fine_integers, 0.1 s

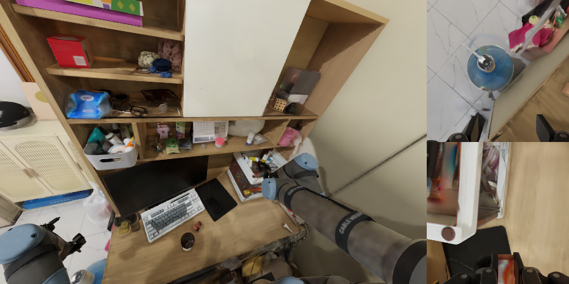R 398 -518 338, 28 1 -96, -96 -9 -28, 20. L 334 379 222, 12 12 -98, 70 -71 0, 65. Camera 76 0 971, 72 -33 -61, -29 -94 15
39774,-51753,33848,-21625,19702,-2937,1983,33434,37917,22160,-28330,-11673,-2510,6458

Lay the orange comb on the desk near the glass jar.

42083,-46071,26513,-22313,19347,-2093,0,33419,37927,22150,-28332,-11683,-2512,6394
